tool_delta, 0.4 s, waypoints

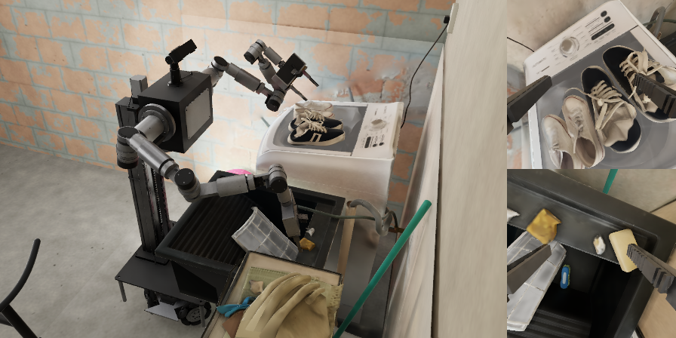R 162 1114 1174, 29 96 -4, 1 -4 -100, 83. L 260 856 1876, 74 62 -26, -57 37 -73, 92. Camera 1223, 0 56 83, 100 0 0

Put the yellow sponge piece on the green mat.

R511402578512503480501 L500500500500500500500
